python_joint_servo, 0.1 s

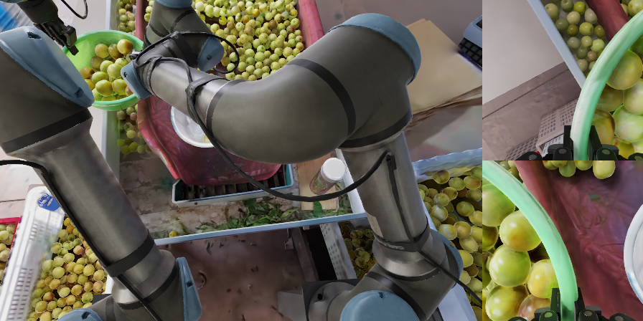R joints -52 -135 -75 -44 110 56, 659 220 219, 2 42 -91, -25 -88 -41, 13. L joints -65 -137 -55 -84 89 52, 755 449 259, -7 -8 -99, -45 -89 10, 15. Camera 79 -21 915, 40 -2 -92, -6 -100 0
right.servo_j([-0.902, -2.349, -1.304, -0.765, 1.924, 0.978])
right.gripper.move(0.013)
left.servo_j([-1.133, -2.386, -0.955, -1.467, 1.555, 0.908])
left.gripper.move(0.015)

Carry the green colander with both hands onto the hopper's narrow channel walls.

right.servo_j([-0.921, -2.451, -1.138, -0.866, 1.903, 0.919])
right.gripper.move(0.000)
left.servo_j([-1.129, -2.495, -0.815, -1.504, 1.518, 0.896])
left.gripper.move(0.000)
